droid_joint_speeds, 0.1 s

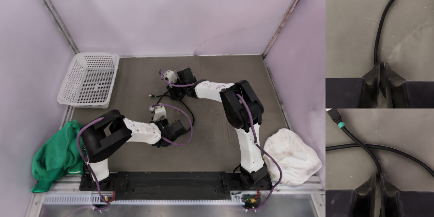R joints 30 126 83 -5 -16 -18, 437 -3 19, 40 57 -72, 82 -58 -1, 6. L joints -61 107 51 -14 -54 -68, 269 70 19, 80 24 -56, 29 -96 1, 6. Camera -112 20 855, 49 3 -87, 0 -100 -3

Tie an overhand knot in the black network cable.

[0.00, -0.13, 0.08, -0.20, 0.00, 0.00, 1.00, 0.02, -0.27, -0.01, -0.02, 0.05, 0.24, 1.00]
